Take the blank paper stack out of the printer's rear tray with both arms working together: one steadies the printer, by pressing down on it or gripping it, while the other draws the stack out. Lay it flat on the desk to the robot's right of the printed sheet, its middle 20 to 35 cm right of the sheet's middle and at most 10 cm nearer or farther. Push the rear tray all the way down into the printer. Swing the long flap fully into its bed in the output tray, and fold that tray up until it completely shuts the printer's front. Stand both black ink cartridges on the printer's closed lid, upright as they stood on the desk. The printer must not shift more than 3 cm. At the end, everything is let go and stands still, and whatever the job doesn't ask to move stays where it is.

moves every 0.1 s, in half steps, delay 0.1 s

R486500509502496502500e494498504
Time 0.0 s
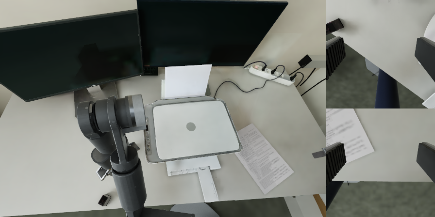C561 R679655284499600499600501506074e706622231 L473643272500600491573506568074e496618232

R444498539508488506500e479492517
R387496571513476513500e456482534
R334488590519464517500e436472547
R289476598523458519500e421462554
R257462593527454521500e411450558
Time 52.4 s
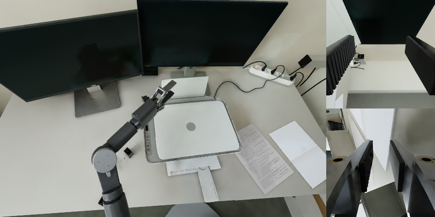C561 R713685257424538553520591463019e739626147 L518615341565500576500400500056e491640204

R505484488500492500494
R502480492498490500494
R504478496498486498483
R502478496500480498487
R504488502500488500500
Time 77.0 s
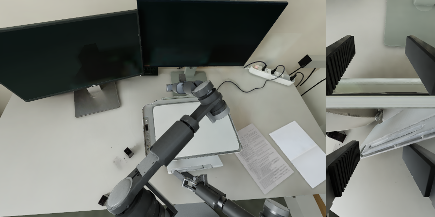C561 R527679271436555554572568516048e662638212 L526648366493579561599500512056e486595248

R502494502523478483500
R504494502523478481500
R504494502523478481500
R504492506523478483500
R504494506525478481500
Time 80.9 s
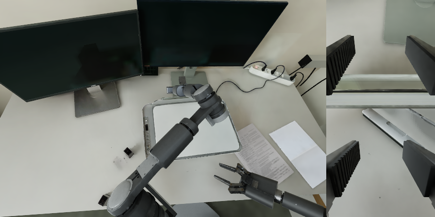C561 R568667271432559545555499584048e700591253 L527651365493579561599500512056e486597247

L500516494
L500512494
L500512494
L500512496
L498512496
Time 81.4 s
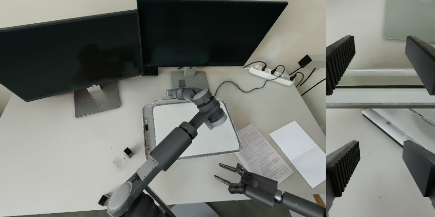C561 R568667271432559545555499584048e700591253 L527655363493579561599500512056e485600246

L500512496
L500510496
L500508496
L500508496
L500508496
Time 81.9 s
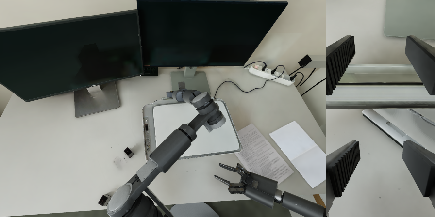C561 R568667271432559545555499584048e700591253 L527657362493579561599500512056e485601246

L500506498
L500506498
L500506498
L500506498
L498506498
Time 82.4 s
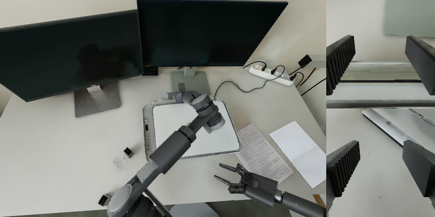C561 R568667271432559545555499584048e700591253 L527658362493579561599500512056e485602245

L498506498
L500506498
L500506498
L500506496
L500508496
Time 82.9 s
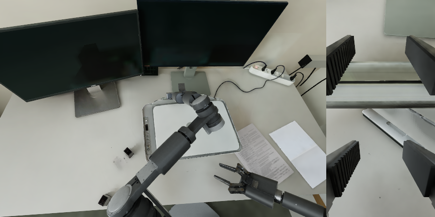C561 R568667271432559545555499584048e700591253 L527658362493578562599500512056e485603245

L500508496
L500508496
L500508496
L500506496
L500506496
L500506496
L500506496
L500506498
L500506498
L500506496
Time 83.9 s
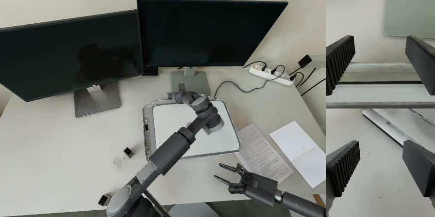C561 R568667271432559545555499584048e700591253 L527658362493578562599499512057e485603245

L498506496
L498506496
L500506496
L500506496
L498506496
L498496500
L498484506
L500476508
L500472510
L500476510
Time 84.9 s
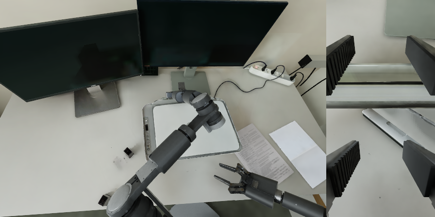C561 R568667271432559545555499584048e700591253 L526656363493579561599500512057e485601246

L500478510
L500476510
L497472512
L499470512
L500476508
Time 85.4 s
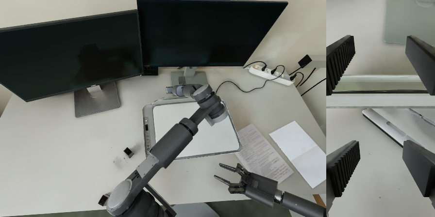C561 R568667271432559545555499584048e700591253 L526650365493579561599500512057e486597248

L500488504
hold
hold
hold
L496498498498498500500e502500500
L483494487496492498500e500506498
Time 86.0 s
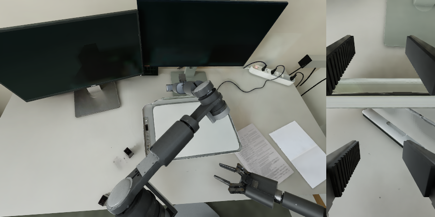C561 R568667271432559545555499584048e700591253 L526648366492579561599500513057e486596248

L465486474492486496500e496512494
L446482461488480491500e496518490
L428480449486474489500e495524488
L415482432483468487500e495526486
L404484415479464483500e497528484
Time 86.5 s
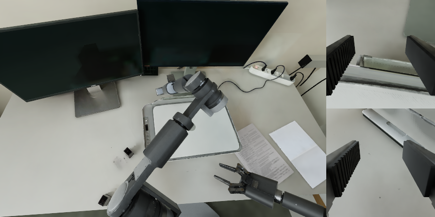C561 R568667271432559545555499584048e700591253 L511643355486585550595497531057e485599246

L396488401477462483500e499530480
L395496385473462481500e499532480
L402502373473462479500e499532478
L412506368473462481500e501532478
L426510366473464481500e503528480
